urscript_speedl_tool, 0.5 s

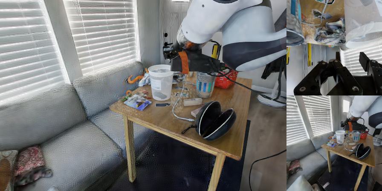R 124 167 601, -8 60 80, -100 -9 -3, 44. Camera 345, -3 47 88, 100 6 0

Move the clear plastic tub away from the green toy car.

speedl(in_tool([0.022, -0.003, 0.062, 0.00, 0.01, 0.00]), a=5)
rq_move(186)
